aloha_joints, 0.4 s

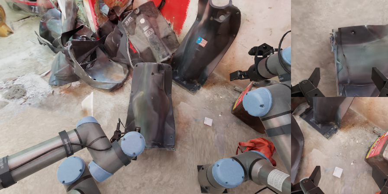R joints -73 -54 -112 -77 81 14, 372 -420 413, 47 -3 -88, -1 -100 3, 87. L joints -143 -58 -137 -64 105 -136, 130 69 190, 32 1 -95, 94 -11 32, 88. Camera -134 40 980, 57 -2 -82, 1 -100 3
[-2.498, -1.014, -2.394, -1.116, 1.835, -2.382, 1.00, -1.276, -0.938, -1.958, -1.348, 1.409, 0.242, 0.99]

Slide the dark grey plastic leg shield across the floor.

[-2.518, -1.020, -2.408, -1.100, 1.835, -2.426, 1.00, -1.276, -0.938, -1.958, -1.348, 1.409, 0.242, 0.99]
